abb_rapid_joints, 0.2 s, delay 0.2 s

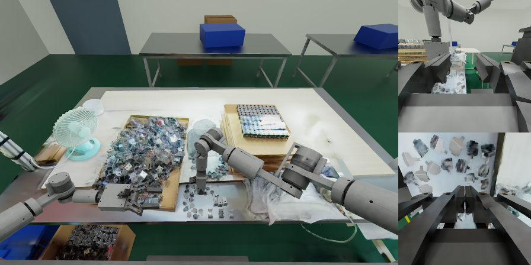R joints 154 -104 -127 -34 32 88 -40, 508 -12 34, 1 0 -100, 100 0 1, 2. L joints 86 75 -74 -77 -122 64 108, 392 154 210, -1 -100 -1, -100 1 0, 46. Torso joints 11. Base. Camera 105 2 851, 71 0 -71, 0 -100 1
T_ROB_R: MoveAbsJ [154.2,-103.9,-127.2,-34.3,32.4,88.4,-39.9], vmax, fine, tool0;
T_ROB_R: g_MoveTo 1.5;
T_ROB_L: MoveAbsJ [85.5,74.6,-74.0,-77.1,-121.8,63.7,108.2], vmax, fine, tool0;
T_ROB_L: g_MoveTo 46.0;
Set_torso [10.6];
Set_base [0.0,0.0,0.0];

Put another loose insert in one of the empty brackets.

T_ROB_R: MoveAbsJ [153.6,-103.6,-123.5,-38.9,29.4,92.7,-38.6], vmax, fine, tool0;
T_ROB_R: g_MoveTo 0.0;
T_ROB_L: g_MoveTo 46.9;
